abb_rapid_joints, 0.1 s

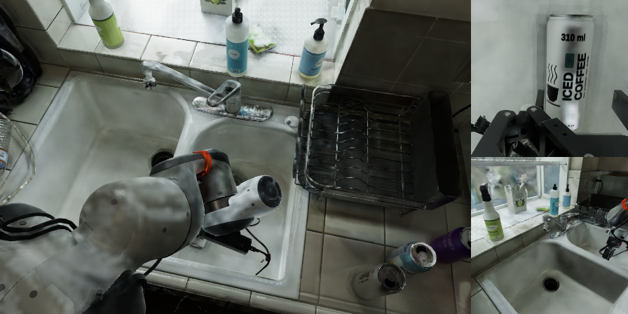R joints -19 16 -4 -134 38 134 -52, 449 -107 -108, 0 44 -90, 3 90 44, 72. Camera 184 -258 828, 45 13 -88, 27 -96 0
MoveAbsJ [-18.6,16.2,-4.0,-134.2,37.6,134.4,-51.8], vmax, fine, tool0;
g_MoveTo 71.8;

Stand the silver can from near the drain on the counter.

MoveAbsJ [-18.6,17.3,-4.0,-133.8,37.7,134.8,-51.6], vmax, fine, tool0;
g_MoveTo 71.6;
